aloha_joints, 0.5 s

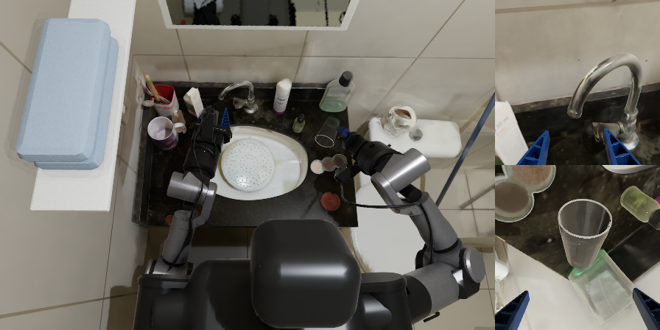R joints -21 -59 4 -124 131 -77 -18, 465 -267 127, 63 14 -77, 38 80 46, 88. L joints -13 10 -9 -121 -179 -47 -100, 536 135 157, 96 -17 -22, -18 -98 0, 43. Camera 62 58 1097, 31 -1 -95, 0 -100 2
[-0.229, 0.174, -0.160, -2.114, -3.132, -0.823, -1.747, 0.43, -0.367, -1.038, 0.077, -2.170, 2.284, -1.344, -0.318, 0.87]

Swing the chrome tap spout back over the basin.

[-0.229, 0.174, -0.160, -2.114, -3.132, -0.823, -1.747, 0.43, -0.689, -1.068, 0.399, -2.027, 2.269, -1.441, -0.219, 0.86]
